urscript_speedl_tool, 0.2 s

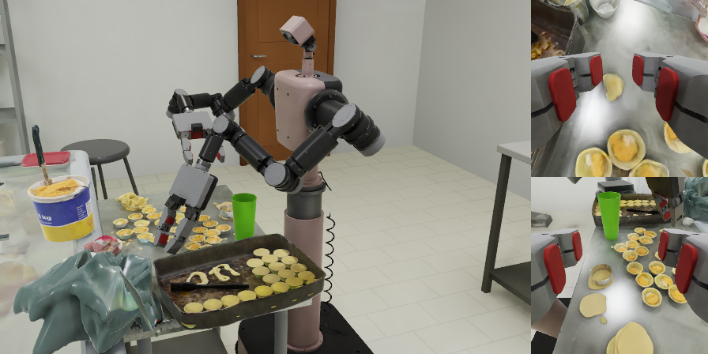R -218 643 1949, 32 41 -85, -94 3 -34, 106. L -309 789 1529, -41 83 -37, -66 1 76, 45. Base. Camera 845, 0 34 94, 100 0 0

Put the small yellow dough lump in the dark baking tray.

speedl(in_tool([0.000, 0.000, 0.000, 0.00, 0.00, 0.00]), a=5) # right
rq_move(1) # right
speedl(in_tool([-0.138, -0.005, 0.146, 0.03, -0.06, 0.04]), a=5) # left
rq_move(145) # left
set_base([0.000, 0.000, 0.00])
